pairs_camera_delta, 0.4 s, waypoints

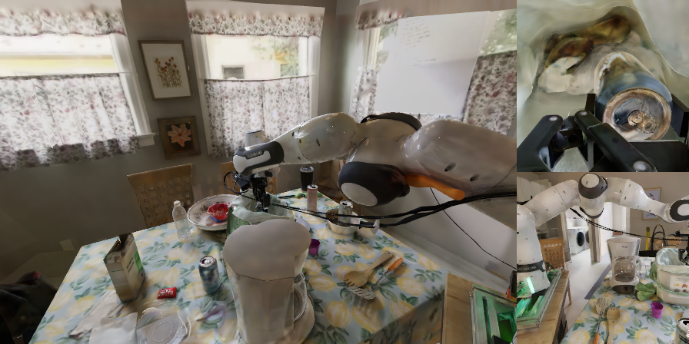R 16 161 933, 10 92 39, -38 -33 86, 66. Camera 663, -7 -93 -36

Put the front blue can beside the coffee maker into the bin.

position x=-2 y=-1 z=-2 rotation rx=-0.1 ry=+0.0 rz=-0.1 grip=-1
